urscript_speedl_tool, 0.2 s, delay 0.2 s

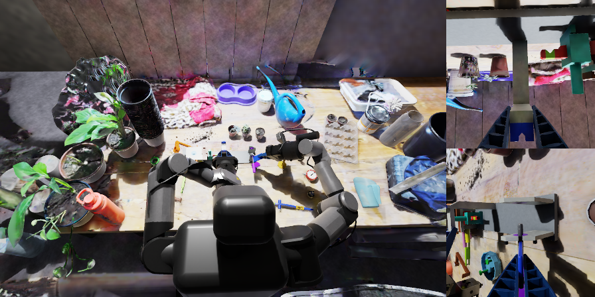R 199 1059 575, -69 68 24, 71 71 2, 5. L 12 1037 590, -3 50 86, -100 0 -4, 24. Camera 1154, 1 86 51, 100 -1 0

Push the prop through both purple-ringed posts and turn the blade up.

speedl(in_tool([0.017, 0.001, 0.004, 0.00, 0.00, 0.00]), a=5) # right
rq_move(255) # right
speedl(in_tool([0.000, 0.000, 0.000, 0.00, 0.00, 0.00]), a=5) # left
rq_move(255) # left
